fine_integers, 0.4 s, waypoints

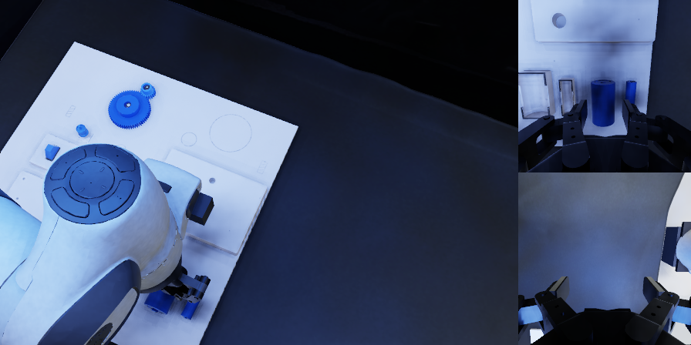R 322 -254 298, -3 0 -100, -100 0 3, 85. L 309 153 61, 0 -1 -100, -7 -100 1, 42. Camera 196 -13 787, 37 13 -92, 33 -94 0
32221,-25356,29843,22064,-22043,-337,8491,30905,15336,6051,31335,-1105,-27,4181

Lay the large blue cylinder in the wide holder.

32220,-25355,29840,22064,-22041,-337,8495,30817,15473,4285,31361,-1159,-10,4221
